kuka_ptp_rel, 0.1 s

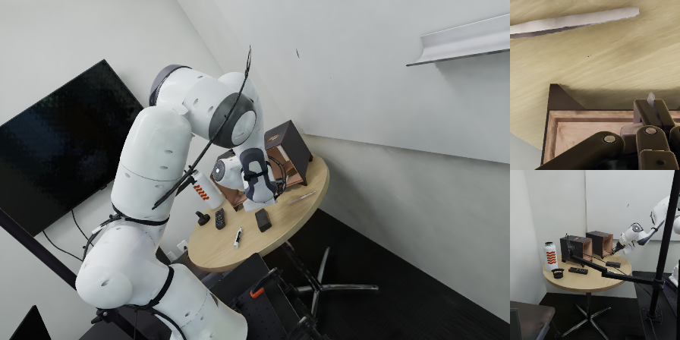R joints -15 56 58 -128 -140 147 99, 465 -382 71, 49 -43 -76, 64 77 -2, 4. Camera -583 -255 579, 94 -8 -34, -26 -80 -54

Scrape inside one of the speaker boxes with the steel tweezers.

PTP_REL {A1 0.70, A2 0.49, A3 -0.18, A4 0.91, A5 0.54, A6 0.43, A7 -0.93}
GRIP(0.0)
